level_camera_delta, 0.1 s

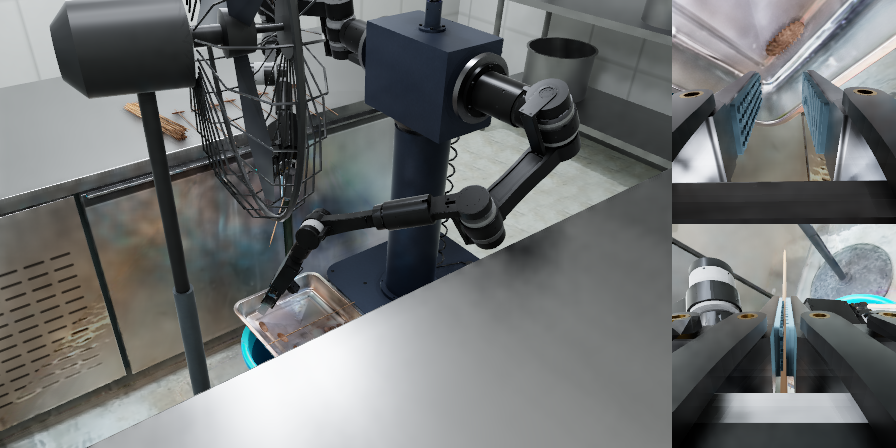R -126 781 1276, 5 61 -79, -66 61 44, 1. L -196 1108 1223, -46 88 10, -22 0 -98, 28. Camera 1522, 0 56 83, 100 0 0

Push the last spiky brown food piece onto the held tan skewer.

R500500500500500500499 L494506500500503503501
